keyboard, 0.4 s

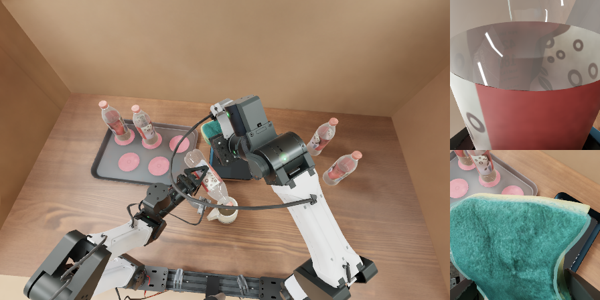R 6 510 309, -36 74 56, 85 0 53, 54. L -58 719 304, 69 13 71, -19 98 1, 62. Camera 895, 2 88 48, 100 -2 0

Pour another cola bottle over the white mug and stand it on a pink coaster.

R> a13 f9 s5 k1 q2 l1 x24 L> a1 f1 k18 q3 l19 x13
